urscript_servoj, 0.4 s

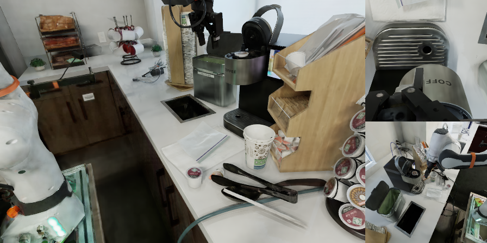R joints 4 -7 3 -107 1 112 1, 575 68 348, 19 5 -98, -8 100 3, 68. Camera 194 -549 479, 34 80 -49, 90 -43 -8
servoj([0.0624, -0.1173, 0.0466, -1.8754, 0.0185, 1.9593, 0.0148])
rq_move(60)

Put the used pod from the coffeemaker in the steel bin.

servoj([0.0603, 0.1571, 0.0442, -1.4917, -0.0163, 1.8268, -0.0258])
rq_move(67)
